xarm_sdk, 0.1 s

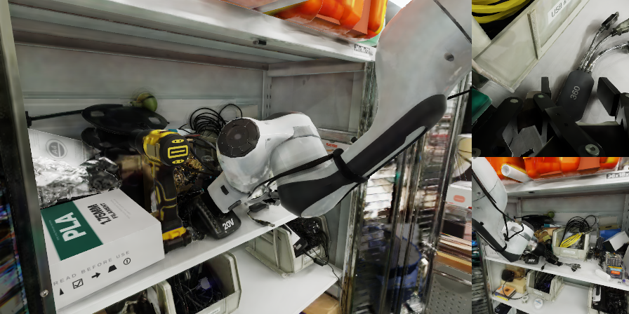R 730 92 15, 60 -50 -62, -68 -74 -6, 53. Camera 163 460 287, 86 -46 -21, -47 -88 1
arm.set_servo_cartesian([730.3, 91.9, 14.8, -174.8, -51.5, -46.6])
arm.set_gripper_position(511)

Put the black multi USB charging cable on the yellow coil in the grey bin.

arm.set_servo_cartesian([729.6, 90.0, 15.8, -175.4, -51.8, -46.5])
arm.set_gripper_position(509)
